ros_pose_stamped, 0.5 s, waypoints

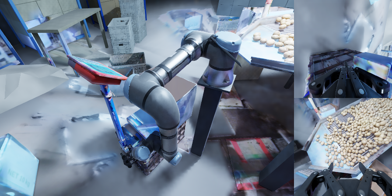R 379 -299 419, 47 1 -88, 4 -100 1, 88. L -393 624 -504, 21 55 -81, 19 79 58, 0. Camera -751 167 503, 60 45 -66, 54 -84 -8
right_pose: {position: {x: 0.3793, y: -0.2987, z: 0.4186}, orientation: {x: -0.970, y: -0.018, z: -0.241, w: 0.001}}
right_gripper: {position: 0.0876}
left_pose: {position: {x: -0.3931, y: 0.6243, z: -0.5039}, orientation: {x: 0.123, y: 0.944, z: 0.298, w: 0.071}}
left_gripper: {position: 0.0000}

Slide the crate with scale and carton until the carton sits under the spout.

left_pose: {position: {x: -0.3628, y: 0.6293, z: -0.5064}, orientation: {x: 0.124, y: 0.944, z: 0.296, w: 0.081}}
